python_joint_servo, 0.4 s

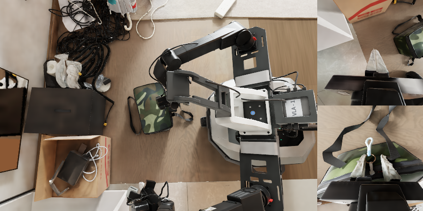R joints 33 141 -70 -26 -14 -161, 249 -75 111, 1 15 -99, -5 99 15, 38. L joints 8 104 -49 -33 -21 18, 409 334 304, 45 -25 -86, -33 -94 11, 0. Camera 328 113 1193, 0 -18 -98, -100 -1 0
right.servo_j([0.575, 2.467, -1.222, -0.462, -0.251, -2.807])
right.gripper.move(0.038)
left.servo_j([0.142, 1.820, -0.859, -0.571, -0.366, 0.312])
left.gripper.move(0.000)

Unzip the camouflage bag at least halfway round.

right.servo_j([0.572, 2.474, -1.227, -0.451, -0.261, -2.817])
right.gripper.move(0.000)
left.servo_j([0.055, 1.925, -0.930, -0.566, -0.336, 0.461])
